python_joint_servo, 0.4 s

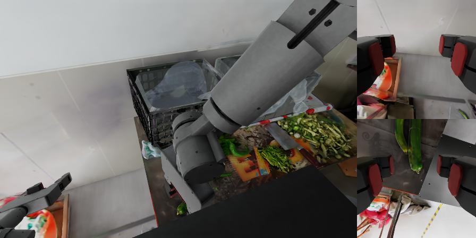R joints 30 111 129 97 132 -32 -25, 327 -110 28, 0 1 -100, -97 -26 0, 106. L joints -82 -90 106 -96 23 45 -29, 704 437 -129, 74 4 -68, 4 -100 -2, 106. Torso joints 503. Base. Head -20 46. Camera 133 -20 710, 66 -25 -71, -34 -94 0
right.servo_j([0.529, 1.933, 2.251, 1.701, 2.302, -0.567, -0.439])
right.gripper.move(0.106)
left.servo_j([-1.434, -1.579, 1.846, -1.678, 0.396, 0.780, -0.501])
left.gripper.move(0.106)
torso.move(0.503)
base.move(0.000, 0.000, 0.000)
head.move(-0.351, 0.797)

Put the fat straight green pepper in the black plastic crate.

right.servo_j([0.489, 1.918, 2.258, 1.714, 2.201, -0.563, -0.357])
base.move(0.000, 0.000, -0.001)
